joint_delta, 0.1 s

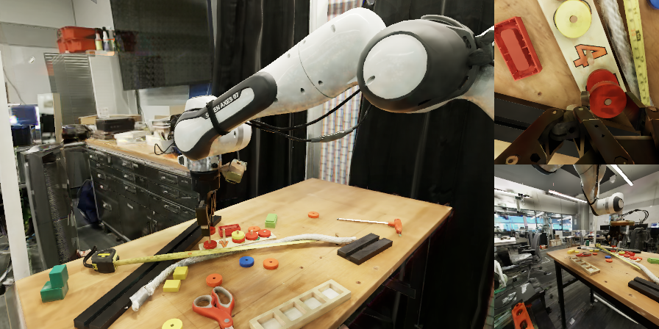R joints 2 39 2 -78 -1 118 -38, 732 50 65, 1 0 -100, -67 74 -1, 36. Camera 122 471 407, 71 -67 -22, -69 -72 -3

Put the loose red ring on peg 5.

R500503500498499505500464
